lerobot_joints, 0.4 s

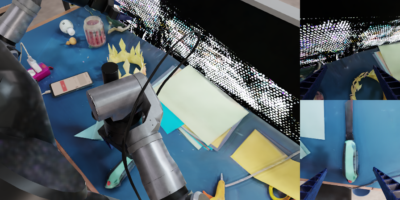R joints -37 -28 52 -121 -42 107 -24, 210 -71 64, 1 3 -100, 17 -98 -3, 103. L joints -22 29 18 -104 43 70 105, 537 308 226, 79 -24 -56, -28 -96 2, 103. Camera 67 -325 720, 41 43 -80, 72 -69 0
{"right_j1.pos": -37.0, "right_j2.pos": -28.4, "right_j3.pos": 52.2, "right_j4.pos": -120.7, "right_j5.pos": -42.5, "right_j6.pos": 107.4, "right_j7.pos": -24.1, "right_grip.pos": 100, "left_j1.pos": -22.0, "left_j2.pos": 29.4, "left_j3.pos": 17.6, "left_j4.pos": -104.5, "left_j5.pos": 43.3, "left_j6.pos": 70.4, "left_j7.pos": 105.1, "left_grip.pos": 100}

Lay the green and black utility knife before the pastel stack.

{"right_j1.pos": -37.6, "right_j2.pos": -27.9, "right_j3.pos": 54.9, "right_j4.pos": -121.6, "right_j5.pos": -42.0, "right_j6.pos": 108.7, "right_j7.pos": -21.5, "right_grip.pos": 100, "left_j1.pos": -22.0, "left_j2.pos": 29.4, "left_j3.pos": 17.6, "left_j4.pos": -104.5, "left_j5.pos": 43.3, "left_j6.pos": 70.4, "left_j7.pos": 105.1, "left_grip.pos": 100}
